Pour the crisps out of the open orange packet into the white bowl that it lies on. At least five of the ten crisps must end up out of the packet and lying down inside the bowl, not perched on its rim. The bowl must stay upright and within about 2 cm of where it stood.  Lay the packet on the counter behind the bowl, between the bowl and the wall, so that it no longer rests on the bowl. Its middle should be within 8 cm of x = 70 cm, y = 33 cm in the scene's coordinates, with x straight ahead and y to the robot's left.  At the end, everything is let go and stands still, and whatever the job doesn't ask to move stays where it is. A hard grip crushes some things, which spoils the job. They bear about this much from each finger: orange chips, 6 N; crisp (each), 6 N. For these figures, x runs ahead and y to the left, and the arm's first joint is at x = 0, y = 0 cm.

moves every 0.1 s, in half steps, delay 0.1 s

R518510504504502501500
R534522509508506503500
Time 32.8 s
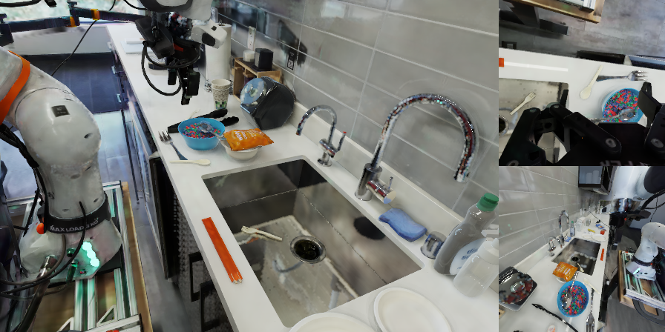C534 R458583446479596516447475581088e388494353

R565542517520510506500
R589558525525512509500
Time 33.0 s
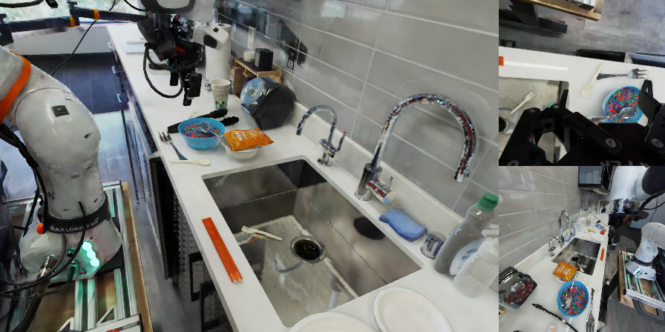C534 R461585447479596519449472581088e390493354

R610574529534516512500
R624582532535518513500
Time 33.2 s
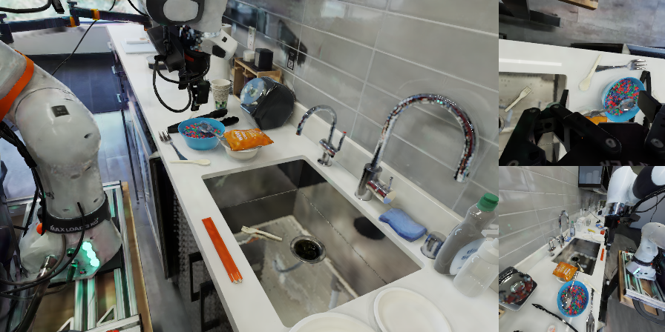C534 R468589449478593528452465580088e395491357

R630590535537520514491
R633592538538520513491
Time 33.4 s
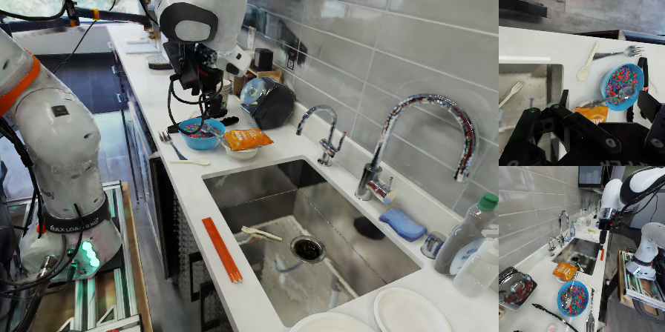C534 R475594450477590536457457579087e401489360

R634592545539520514494
R637590553541520513500
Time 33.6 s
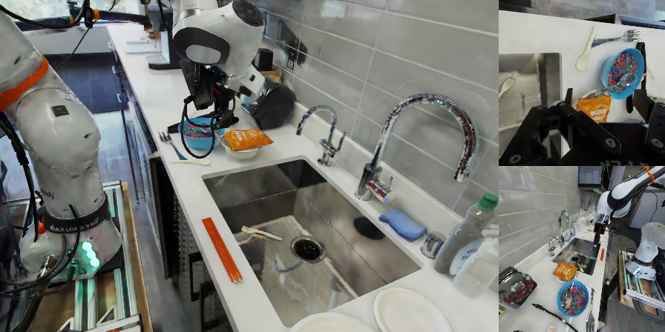C534 R483601452476585547463447577079e411487366

R640594559541522513500
R642598559541522510500
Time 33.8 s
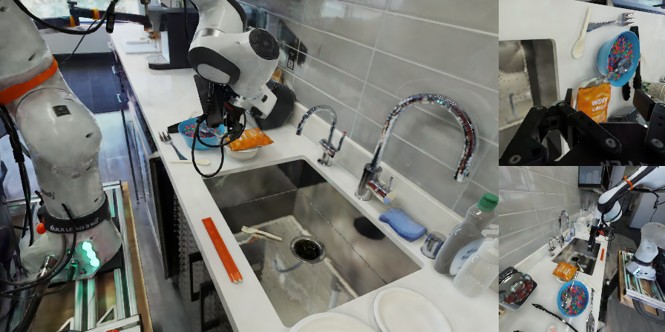C534 R493608456476576561472435570080e424486375

R637604562542522512500
R632604563544522513500
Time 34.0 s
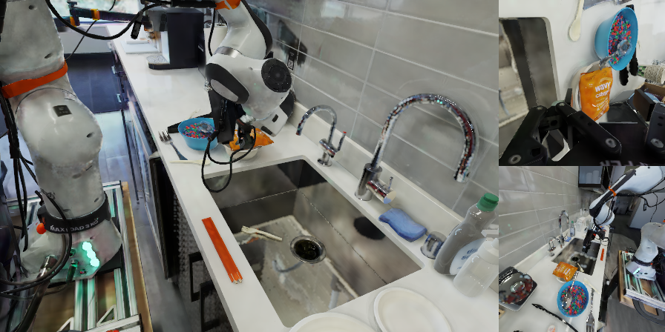C534 R500613458478570568477429566080e433488381

R620594559542520512500
R610586552540518509500
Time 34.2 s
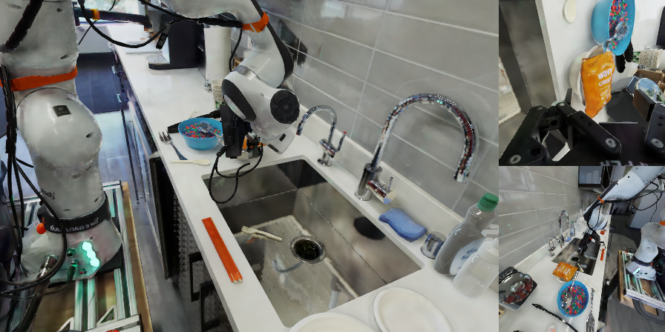C534 R507620463480561576484421559080e444492390

R590564540531512506500
R570544532525510503500
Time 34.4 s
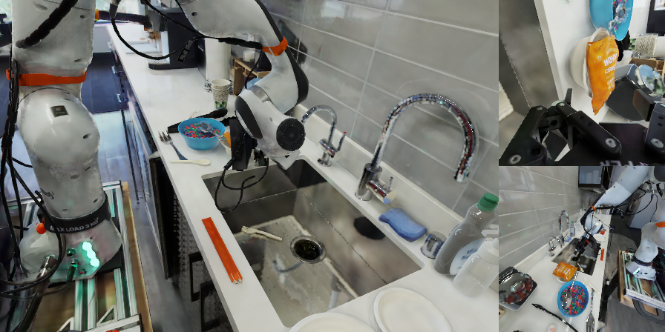C534 R514627466482554582489416553080e454497396

R549520524516506502500
R532504519511502500500
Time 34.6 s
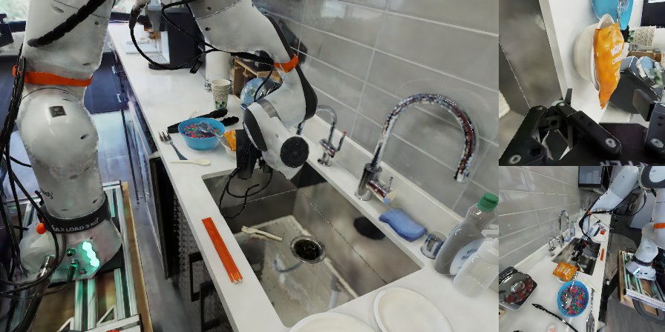C534 R518631467483549585492413549080e459502399

R521492516508500500500
R518488513507500499500
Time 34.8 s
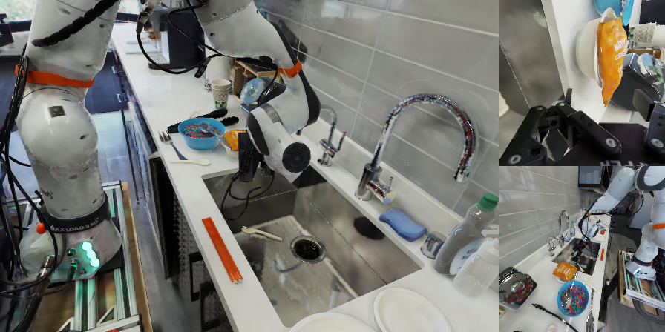C534 R519633468483548586492412548080e461503400

R515490510507502499500
R513490507507502499500
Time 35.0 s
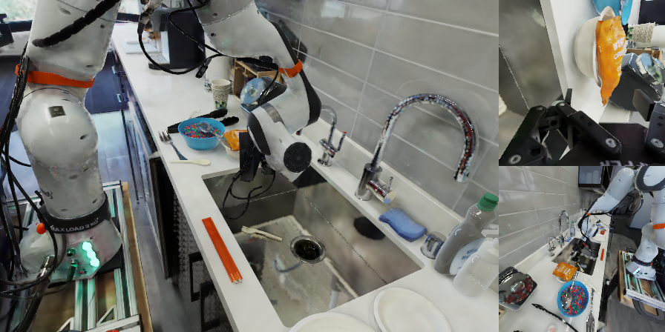C534 R520632469483548586492412547080e462504400

R510494504
R507498501
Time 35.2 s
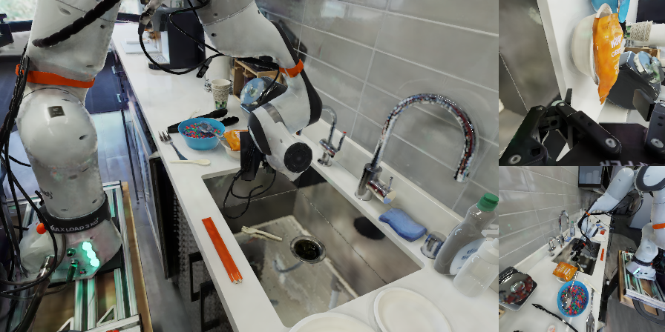C534 R521631469484546587492411545080e462504400

R504500501
hold
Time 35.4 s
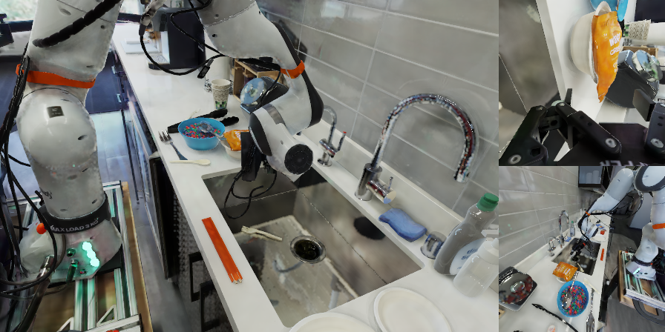C534 R521631469484545588492411545080e462504400

hold
hold
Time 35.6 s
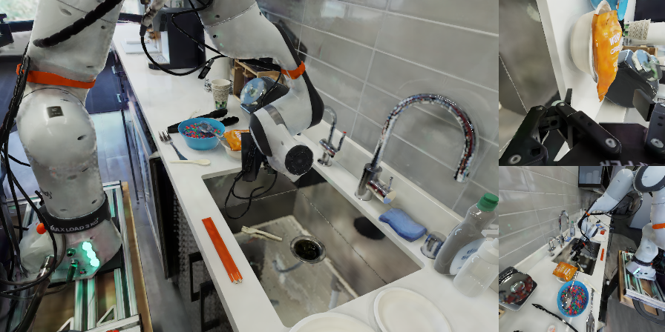C534 R521631469484545588492411545080e463504400

hold
hold
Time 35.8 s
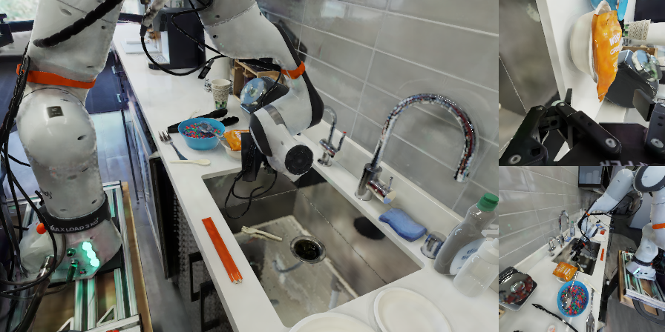C534 R521631469484545588492411545080e463504400

hold
R504500504503502503500
R508502509507502507500
R514504517517504514500
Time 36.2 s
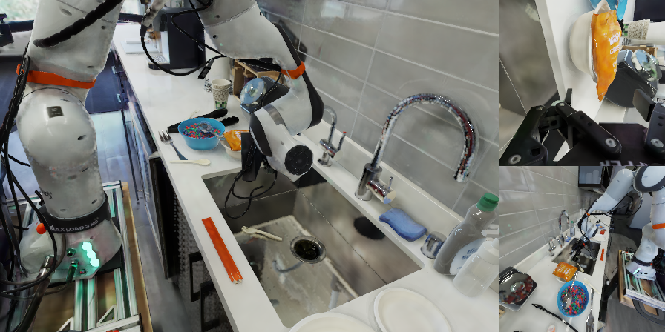C534 R522631470484544588493410543080e463505400

R522508523524506519500
R528514531528508523500
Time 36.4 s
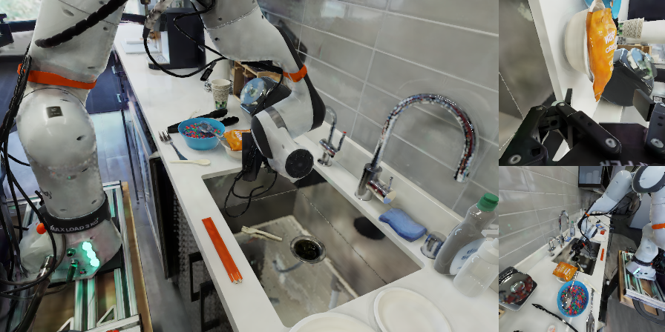C534 R522630471484538591496408538080e466507401

R531518537531508526500
R531518545532508527500
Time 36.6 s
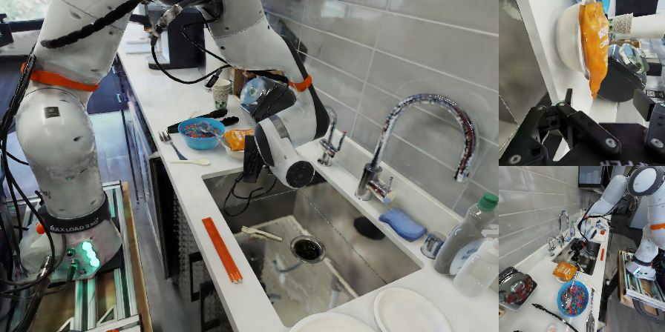C534 R524630473484532594501405532080e469510401

R532518553534508529500
R531516562532508530500
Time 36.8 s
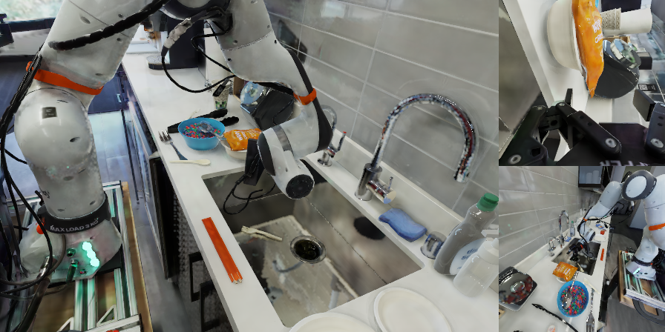C534 R526631476485522596507403523080e473514402

R531514568532506530500
R526512569527504527500
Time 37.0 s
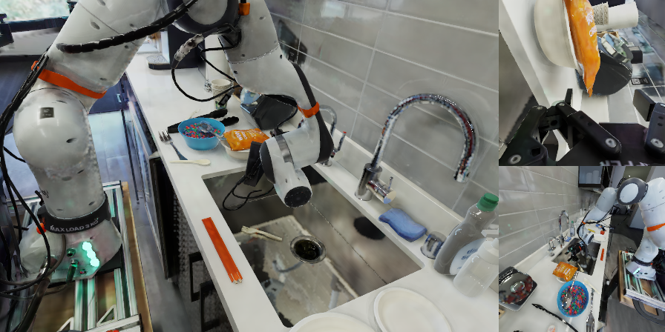C534 R528632482487510599515402512080e478521403

R522508568522504523500
R518504561517502520500
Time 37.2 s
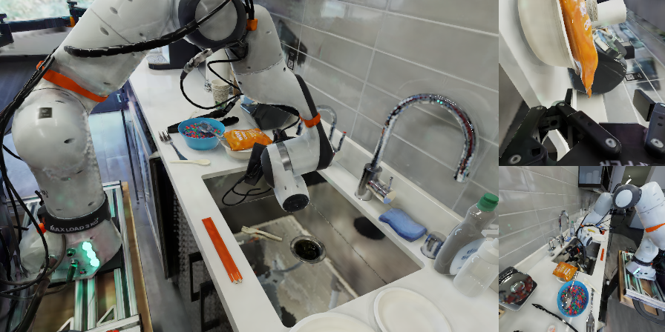C534 R529633486488504599519402506080e481525404

R514500557511500517500
R510498544507498513500
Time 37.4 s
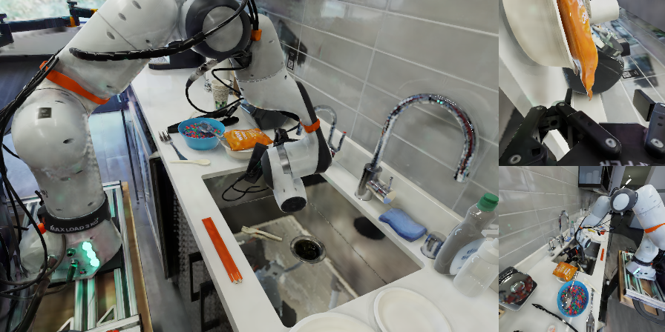C534 R530633490489499599522402502080e482528405

R508496537504498510500
R505498523500498508500
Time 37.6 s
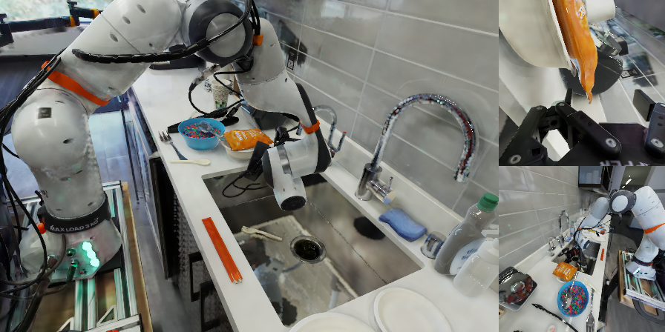C534 R531632494489496599524403499080e483530406

R501500513500498508500
R500504506499498507500
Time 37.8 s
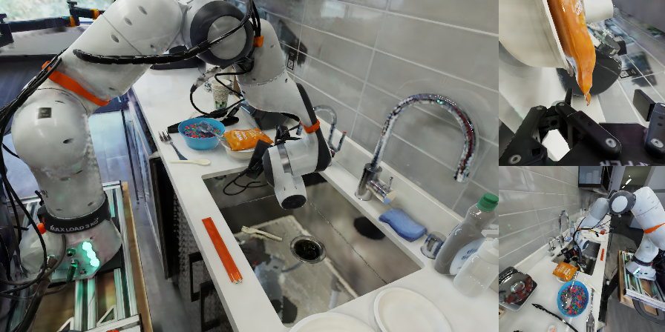C534 R532632496489496599524403498080e483531406

R499504504499498507500
R499504504499498507460
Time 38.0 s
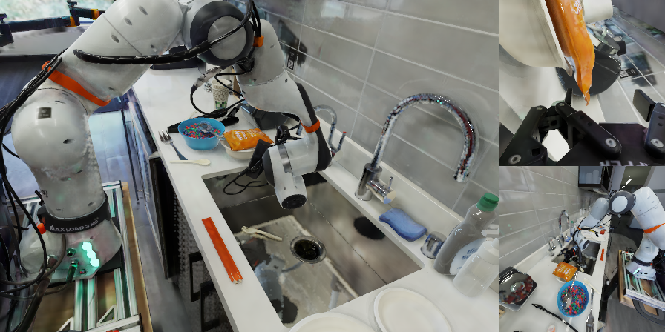C534 R532632496489496599524403498080e483531406

R497504503499498507460
R497504503497498506460
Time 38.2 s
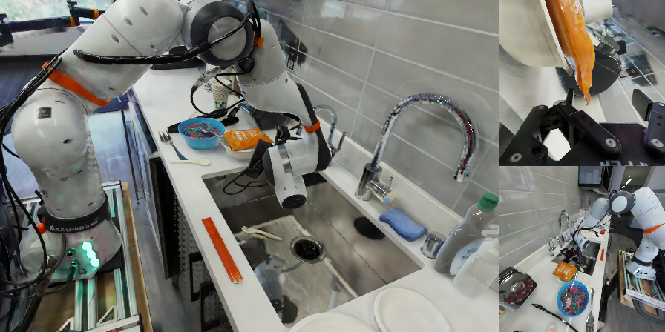C534 R532632496489496599525403499072e483531406

R497504503497498503460
R497502503499498501460
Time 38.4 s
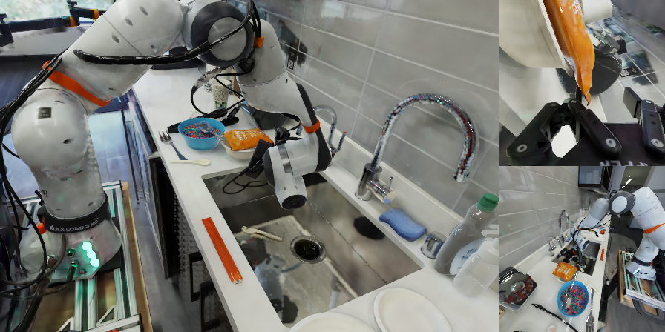C534 R532632496489496599527404499049e484531406

R497502503497498500460
R496502501497498500460
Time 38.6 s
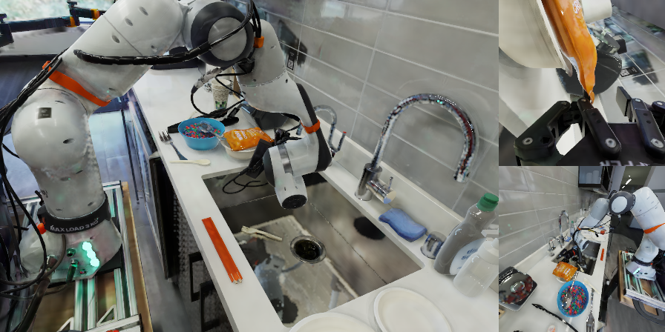C534 R532632496489495599527404499036e484531406

R496504501499500499468
R496504501499500499477
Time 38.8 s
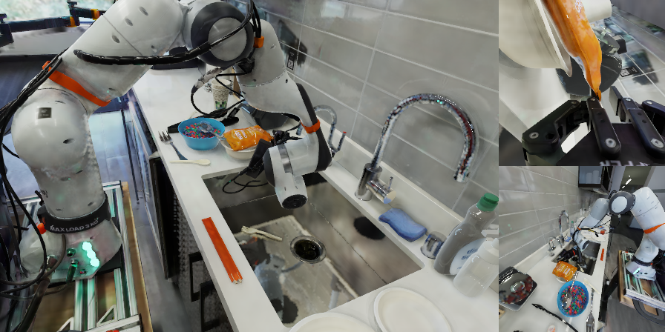C534 R532632496489495599528404499014e484531406

R497504500499500499486
hold
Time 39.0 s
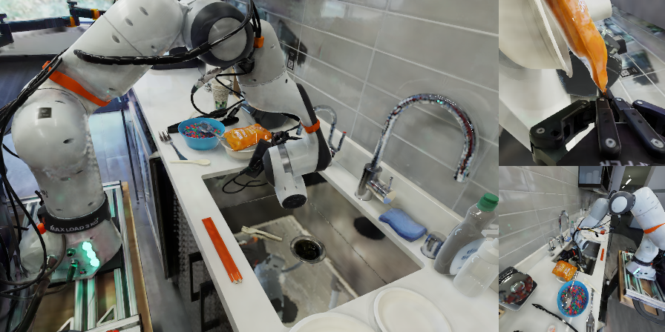C534 R532632496489495599528404499004e483531406

hold
hold
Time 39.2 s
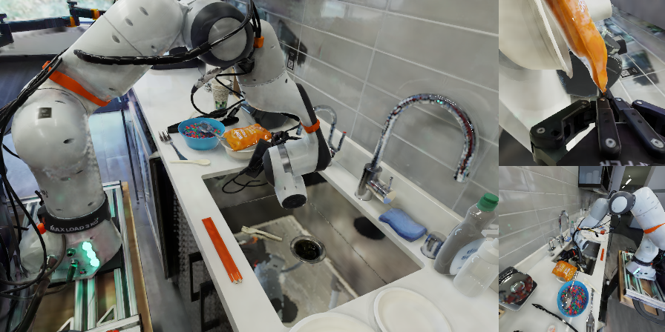C534 R531632496489496599528404499003e483531407

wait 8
R504482496501506490496
R510462493507512482496
R513434485512524466497
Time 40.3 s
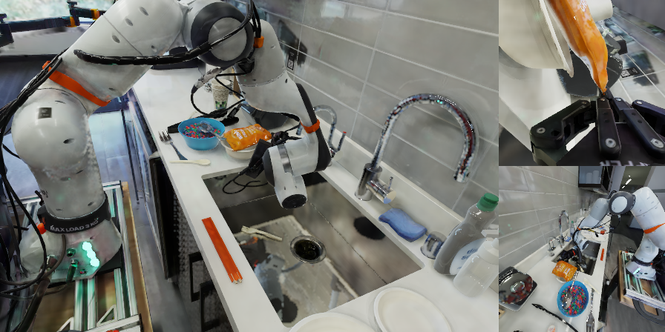C534 R532632496489496599525403499003e483531406

R514408475516534456497
R512390466517538446497
